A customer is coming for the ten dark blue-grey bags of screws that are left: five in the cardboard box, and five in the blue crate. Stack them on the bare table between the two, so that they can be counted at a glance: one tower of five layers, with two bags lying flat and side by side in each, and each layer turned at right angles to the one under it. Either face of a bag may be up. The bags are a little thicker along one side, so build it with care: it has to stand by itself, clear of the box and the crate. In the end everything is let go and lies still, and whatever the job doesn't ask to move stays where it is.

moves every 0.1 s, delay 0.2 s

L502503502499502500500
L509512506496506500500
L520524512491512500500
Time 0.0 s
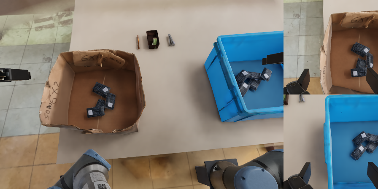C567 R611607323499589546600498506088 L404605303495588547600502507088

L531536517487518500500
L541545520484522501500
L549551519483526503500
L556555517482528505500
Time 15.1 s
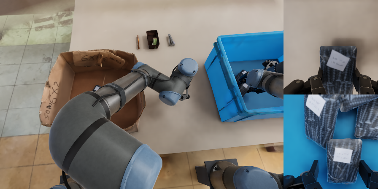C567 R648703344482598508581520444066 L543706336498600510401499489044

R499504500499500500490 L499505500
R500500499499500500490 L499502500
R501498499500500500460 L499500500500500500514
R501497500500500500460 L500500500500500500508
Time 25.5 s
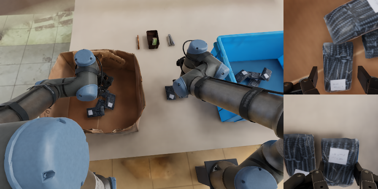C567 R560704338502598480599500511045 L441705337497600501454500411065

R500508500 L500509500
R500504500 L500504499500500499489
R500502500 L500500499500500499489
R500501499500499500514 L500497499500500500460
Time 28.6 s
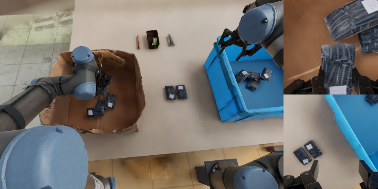C567 R591633347499600494589498454066 L441700337498600501454500411042

hold
hold
hold
R507507506
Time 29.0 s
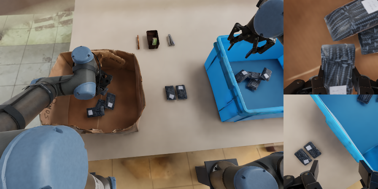C567 R596625345499600496585499448066 L441700337498600501454500411042

R528522522500501500500
R559545542500503500500
R594567553501504500500
R623585550501505500500
R586559528501503500500
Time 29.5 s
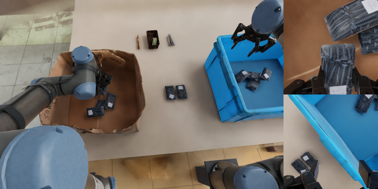C567 R609635355499600497584499446066 L441700337498600501454500411042

R595564516500504500500
R609572505501504500500
R597564502500504500500
R583557491500503500500
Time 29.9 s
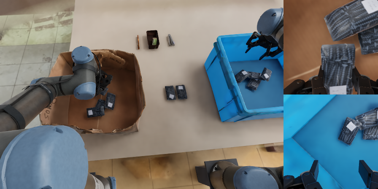C567 R646660367498600498581500442066 L441700337498600501454500411042

R573551485
R576551483501502500500
R532523490
R508506497
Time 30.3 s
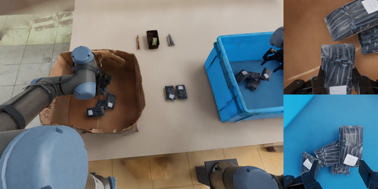C567 R679683364498600499579501439066 L441700337498600501454500411042

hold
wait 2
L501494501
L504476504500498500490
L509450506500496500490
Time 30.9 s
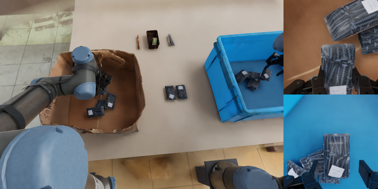C567 R684686363498600499579501438066 L441700337498600501454500411042

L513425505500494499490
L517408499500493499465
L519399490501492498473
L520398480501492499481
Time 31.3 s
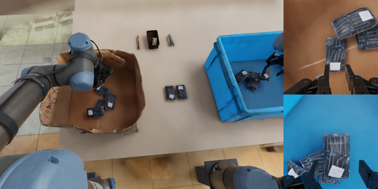C567 R684686363498600499579501438066 L444681338498600500459500409023

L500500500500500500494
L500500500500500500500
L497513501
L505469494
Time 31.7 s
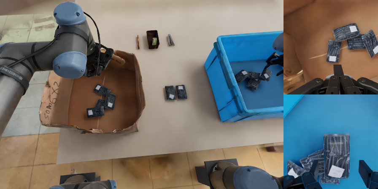C567 R684686363498600499579501438066 L448660336499600501464500407000

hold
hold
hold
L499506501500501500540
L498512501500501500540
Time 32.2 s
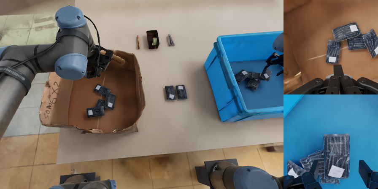C567 R684686363498600499579501438066 L448657335500600501465501406000

L497517501500502500540
L497516501500501500540
L497516501500502501540
L497516501500501501527
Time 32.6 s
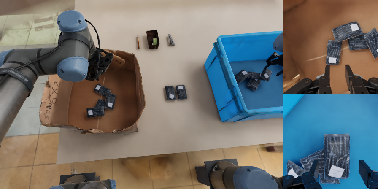C567 R684686363498600499579501438066 L448662335500600501464501407032

L497517501500502501515
L498513501
L498513501
L497514501500501500500
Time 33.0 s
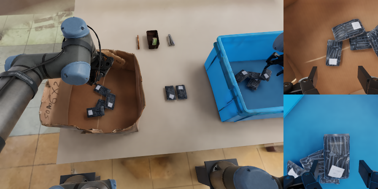C567 R684686363498600499579501438066 L447668336499600501462500408066

L497517501
L497516502499502500500
L498516502
L497516502500502501500
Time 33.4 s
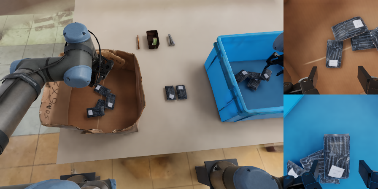C567 R684686363498600499579501438066 L446672336499600501461500408066

L497516501
L497515501500502501500
L498515501
L497515501500502500500
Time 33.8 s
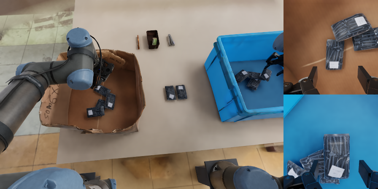C567 R684686363498600499579501438066 L445679337498600501459500409066

L497516501
L497516501500502500500
L497515501
L497514501500502501500
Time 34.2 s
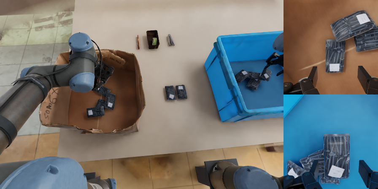C567 R684686363498600499579501438066 L445684337498600501457500410066

L497512501
L498511501
L499510500499501500500
L499507500
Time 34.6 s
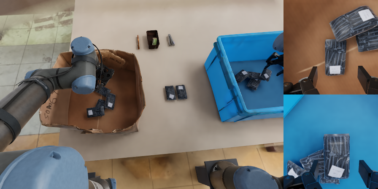C567 R684686363498600499579501438066 L444689337497600501455500411066

L499506500
L498505501
L498507501
L498507501500501500500
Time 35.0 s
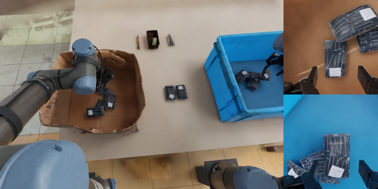C567 R684686363498600499579501438066 L443692338497600500454499411066

L499506500
L499505500
L499505500
L499505501
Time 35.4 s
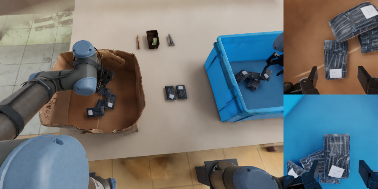C567 R684686363498600499579501438066 L443694338497600500453499412066

L499504500
L499503500500501501500
L499503500
L499503501
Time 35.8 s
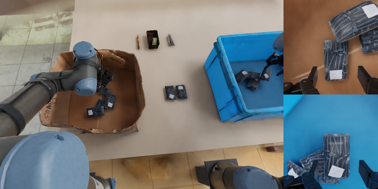C567 R684686363498600499579501438066 L443696338497600500453499412066

L500503500
L500503500
L499503500
L499503500
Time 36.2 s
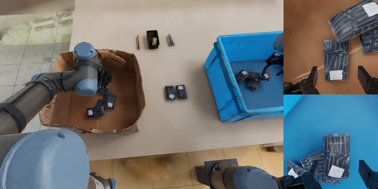C567 R684686363498600499579501438066 L443696338496600500453499412066

L499503500
L499503500
L499503500
L499503500
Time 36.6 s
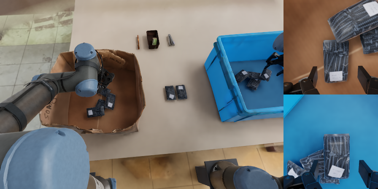C567 R684686363498600499579501438066 L442698338496600500453499412066

L500502500
hold
hold
hold
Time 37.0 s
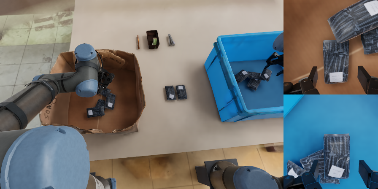C567 R684686363498600499579501438066 L442698338496600500453499412066

hold
L500506500500501499500
L500512500
L500511500
L499511500
L499512500
L499517500
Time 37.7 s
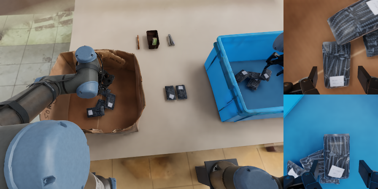C567 R684686363498600499579501438066 L442702338497600500452499412066

L500515500
L500514500
L500508500
L500506500
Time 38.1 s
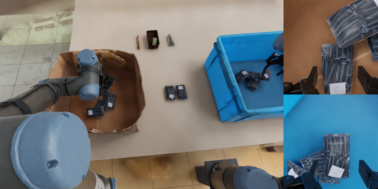C567 R684686363498600499579501438066 L442706338497600500452499412066

L499505500
L500503500499500500488
L500499500499500500488
L500496500500500500460
